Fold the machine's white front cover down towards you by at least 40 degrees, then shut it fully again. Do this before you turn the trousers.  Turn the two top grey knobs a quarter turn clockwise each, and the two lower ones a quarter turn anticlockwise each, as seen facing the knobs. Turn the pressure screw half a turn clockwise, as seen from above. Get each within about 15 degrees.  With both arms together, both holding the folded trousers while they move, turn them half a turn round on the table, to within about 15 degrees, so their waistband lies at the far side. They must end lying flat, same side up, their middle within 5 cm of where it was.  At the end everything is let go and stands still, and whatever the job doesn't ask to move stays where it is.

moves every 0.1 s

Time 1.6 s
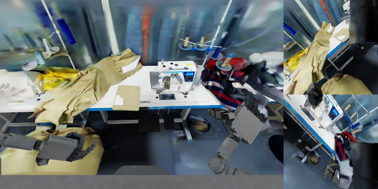C550 R609652353487573567401494487162e609621251 L396678326473537589596507526168e383625245 E500550

R516500498500506504460 L507499507504507504470 B500500498
R532502495501512508460 L512499512508513509470
R549506488501519514482 L524496517514522514493
R562509482501525518493 L533494521518530518500
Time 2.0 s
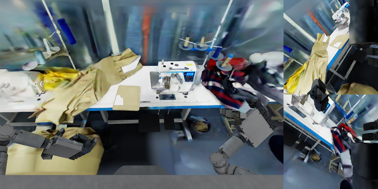C550 R625653349491570571403478509117e608622251 L405676332495517598598520501139e383625246 E500550

R560514475501526519500 L538493518519533519500
R556518470500526519500 L539492514519533519500
R548522465500526519500 L541491508520535518500
R542526462500526519500 L541491504520535517500
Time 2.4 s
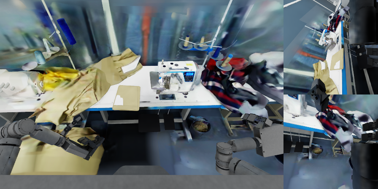C550 R646660338499569572420456541116e608622250 L421672338539494592582548468139e381623250 E500550

R533529459500525520500 L540492498520535517500
R527531457500525520500 L541493492520537518500
R517533457499524520500 L539496485519537518500
R510534456499524521500 L537496482520537517500
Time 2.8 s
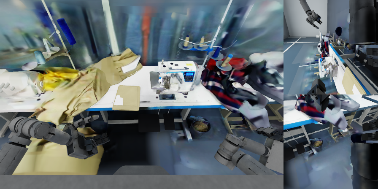C550 R658675318505570571463435567116e607623250 L442668334589488545535581453139e377621253 E500550

R501533457500523520500 L532500476519537517500
R494533459500522520500 L528502472519538517500
R485532460499521521500 L524504468519538518500
R479530463499521522500 L520506465519538518500
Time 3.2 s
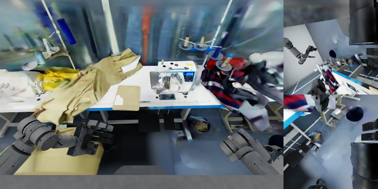C550 R654689300506573568509432573116e605624250 L456668320598509485487596475139e374618255 E500550

R472528467499521522500 L514508463519539517500
R468525471499520522500 L509510461519539518500
R463521476500519522500 L502511462519537517500
R460517479500518522500 L499511461518538517500
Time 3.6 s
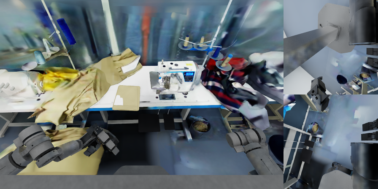C550 R639698289500575566551443564116e603624251 L459672303567544440460589521139e368615256 E500550

R456513484500517523500 L493511463519538517500
R454509489501517523500 L490510464520538517500
R453503494502516523500 L485510467519536516500
R452499497502516523500 L482509467519536516500
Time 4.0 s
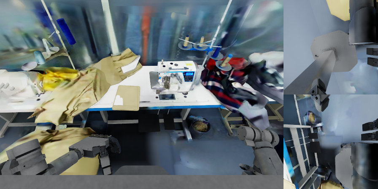C550 R619701285490572569582466547116e600624252 L455676288512575435467565569139e362611257 E500550

R453494503503515523500 L479507470519536516500
R455489506503513523500 L480505472519536514500
R456484509504513523500 L479502474520536513500
R459480512505513522500 L478500474519536512500e483481509
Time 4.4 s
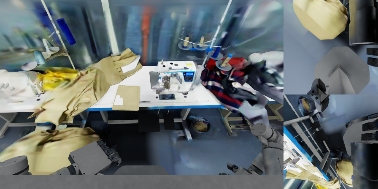C550 R601696287481564575595492530116e598625253 L448677277470588463499539592139e355606257 E500550

R464476515506512521500 L479497475519535511500e483480510
R466473517507511521500 L481494477520534510500
R476478514505509517500 L485494481514526507500
R484482510504507512500 L489495485510519505500
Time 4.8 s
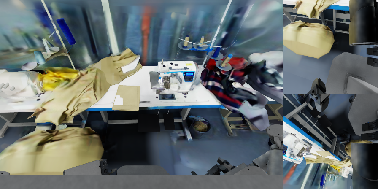C550 R586684294476549584596522515116e595624255 L440674266450586511544514588139e349598261 E500550

R493491504502503505500e502501497 L494498493505509502500
R498499500e504501496 L497501498e500496506
R501502498 L497502501e502498506
L498501502
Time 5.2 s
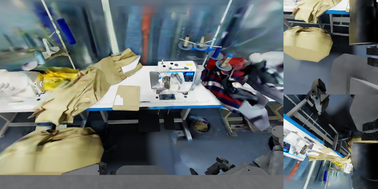C550 R585682296476546585596525514116e595624255 L439673265450585517549512586139e348597263 E500550

L498501501
L499501501
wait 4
R500507500e500507500 L500507500e500507500
R500508500e501508500 L500508500e500508500
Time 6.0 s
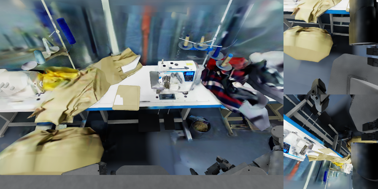C550 R588685295476546585596525514116e599626254 L443676265450585517549512586139e352598263 E500550

R500506500e500506500 L500506500e500506500
R500503500e500503500 L500503500e500503500
R500503500e500504500 L500503500e500504501
R500502500e500505500 L500503500e500505501
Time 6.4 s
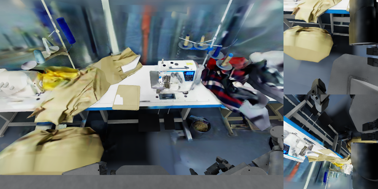C550 R588685295476547585596525513116e599626254 L442676265450585516548512587139e352598263 E500550

R500502500e499506501 L500503500e500505501
R500504500e500505501 L500503500e500505500
R500503500e500503500 L500502500e500504500
R500503500e500504500 L500503500e500504500
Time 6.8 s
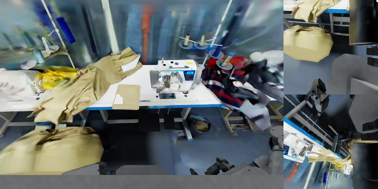C550 R589685295476547585596525513116e599626254 L443676265450585517549512587139e352598263 E500550

R500503500e499505500 L500503500e500505501
R500502499e499506500 L500503500e500505501
R500503500e500505500 L500504500e500505500
R500503500e500503500 L500503500e500503500
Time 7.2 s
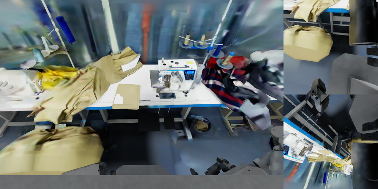C550 R587686293476547585596524513116e597627252 L441677264450585517549512586139e350599261 E500550

R500503500e500504501 L500502500e500504501
Re499504501 Le500504501
Re499504500 Le500504501
Re499504500 Le500504500
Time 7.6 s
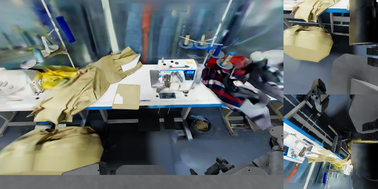C550 R587686292476547585596525513116e597627252 L441677264450585517549512586139e350599261 E500550

Re499504500 Le500504500
Re499504500 Le500503501
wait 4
B505501500
B510503500
B514504500
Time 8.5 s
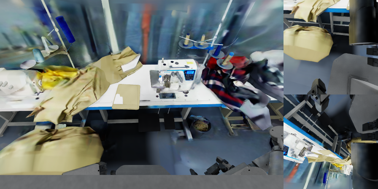C550 R587686292476547585596525513116e597627252 L441677263450585517549512586139e350599261 E500550

B518505500
B519506500
B519507500
B519507501
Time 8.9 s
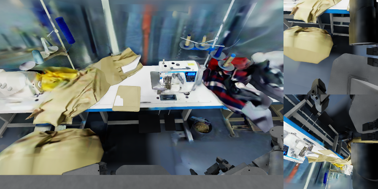C550 R587684296476547585596525514116e597624255 L441675266450585516548512587139e350597263 E500550

B519507501
B519507500
B519506500
B519506500
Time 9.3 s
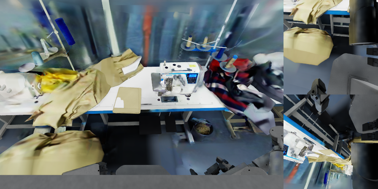C550 R587689292477547585596525512116e597629251 L441679265450585517550512586139e350601264 E500550

B519506500
B519507500
B519507500
B519507500
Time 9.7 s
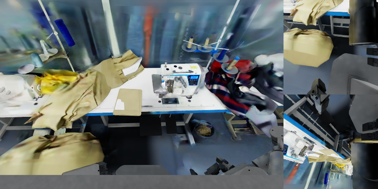C550 R586684294477547585596525513116e596625253 L440675266450585517549512586139e349597264 E500550

B519507500
B520506501
B520506501
B520506500
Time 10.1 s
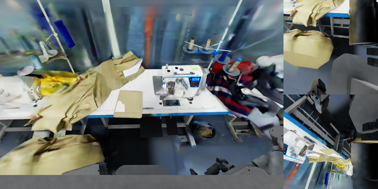C551 R586688292476547585596525514116e597629252 L440679263450585516548512587139e350601260 E500550

B519507500
B519507500
B519507500
B519507500
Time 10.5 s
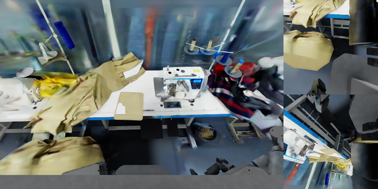C550 R586684296476547585596525513116e597624255 L440674267450585517549512586139e349596265 E500550

B519506501
B519506500
B519506500
B519507500
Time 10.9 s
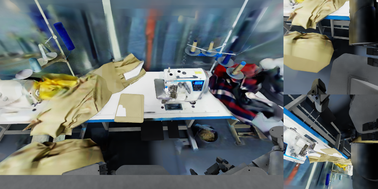C549 R590682297476547585596525514116e600623256 L444673267450585516548512587139e353595264 E500550

B519507500
B519507500
B519507501
B519506501
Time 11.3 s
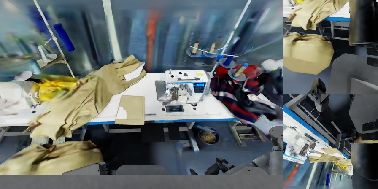C550 R587685293476547585596525513116e597625253 L441676265450585517549512586139e350598263 E500550

B519506500
B519506500
B520507500
B520507500
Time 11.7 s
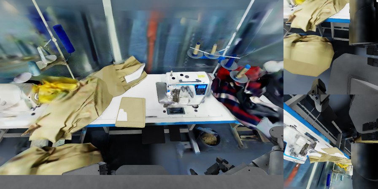C549 R589684295477547585596525513116e599624254 L442674267450585517549512586139e352596265 E500550

B520507501
B519507501
B519506500
B519506500
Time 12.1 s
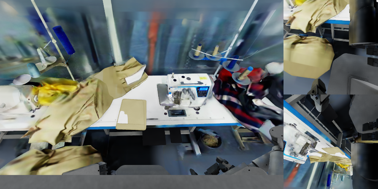C550 R588686295476547585596525513116e598626254 L442676266450585517549512586139e351598264 E500550

B519506501
B519507501
B519507500
B519507500
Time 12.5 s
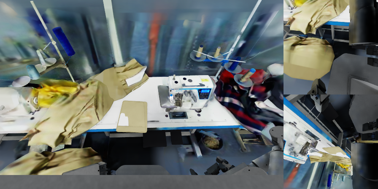C550 R586684297476547585596525513116e596625256 L440675268450585517549512586139e349597265 E500550

B519507500
B519506500
B519506501
B519506501
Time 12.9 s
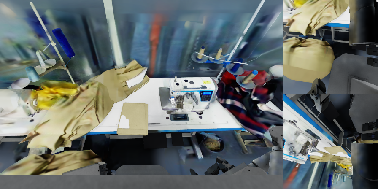C549 R586683297476547585596525513116e596623256 L440673268450585517549512586139e349596266 E500550

B519507500
B520507500
B520507500
B520507500
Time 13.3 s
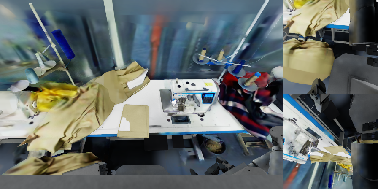C549 R588681296476547585596525514116e598622255 L442672266450585516549512587139e351594263 E500550

B519506500
B519506501
B519506501
B519507500
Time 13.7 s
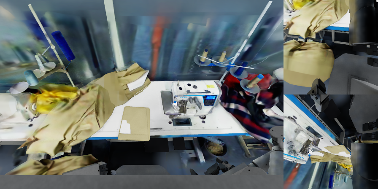C550 R585686294476547585596525514116e595626254 L439676264450585516548512587139e348599261 E500550

B519507500
B519507500
B519507500
B519506500
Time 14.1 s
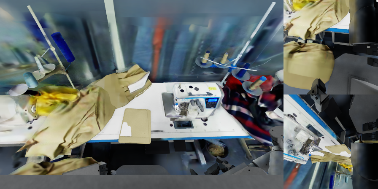C550 R590685293477547585596525513116e600626252 L443676265450585517549512586139e353598263 E500550

B519506501
B519506501
B519507500
B520507500
